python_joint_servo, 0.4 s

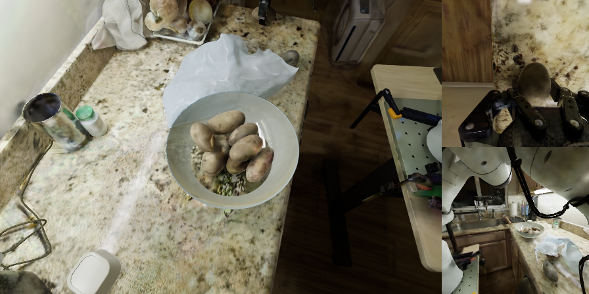R joints -24 44 -21 -89 20 129 -41, 525 -466 18, 0 0 -100, 22 98 0, 55. Camera 615 361 585, 4 -46 -89, -100 -7 -1
arm.servo_j([-0.422, 0.765, -0.370, -1.549, 0.350, 2.250, -0.715])
arm.gripper.move(0.055)

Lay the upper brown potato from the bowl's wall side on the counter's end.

arm.servo_j([-0.412, 0.719, -0.381, -1.559, 0.332, 2.215, -0.704])
arm.gripper.move(0.069)
